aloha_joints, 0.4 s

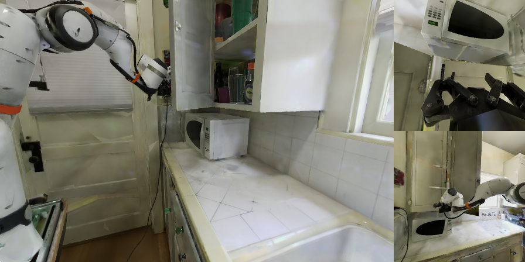R joints 15 20 11 -89 -66 154 71, 773 323 417, 87 2 -50, -2 100 0, 89. Camera 209 -572 390, 56 80 -20, 82 -57 0
[0.267, 0.352, 0.189, -1.552, -1.156, 2.693, 1.245, 1.00]

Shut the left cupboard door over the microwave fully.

[0.273, 0.299, 0.184, -1.626, -1.159, 2.691, 1.271, 1.00]
